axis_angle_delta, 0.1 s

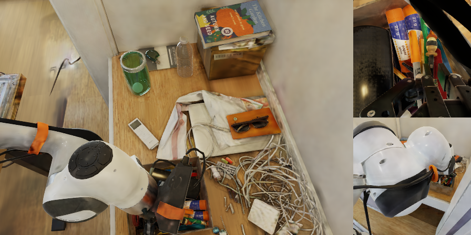R 702 -326 105, 34 -20 -92, -32 -94 9, 17. Camera 720 -371 769, 3 46 -89, 100 -7 0

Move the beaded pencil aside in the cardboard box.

position: 0.3 -0.4 -0.4; rotation: 0.17 0.41 -0.90 2.2; gripper: 1.6
